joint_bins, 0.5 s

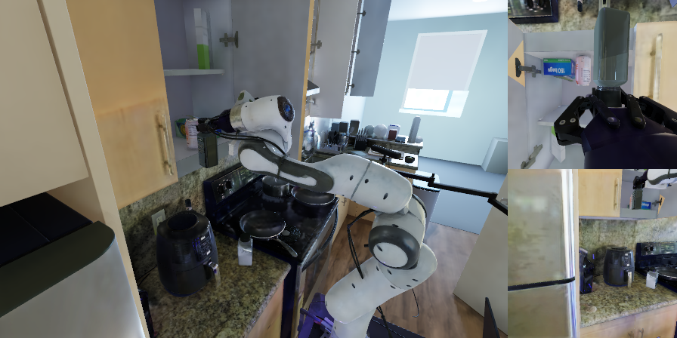R joints -26 -27 21 -103 2 151 6, 586 10 783, 95 -15 -28, 15 99 -1, 53. Camera 24 671 986, 44 -80 -40, -88 -48 0

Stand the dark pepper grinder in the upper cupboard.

130 140 127 150 132 118 121 36
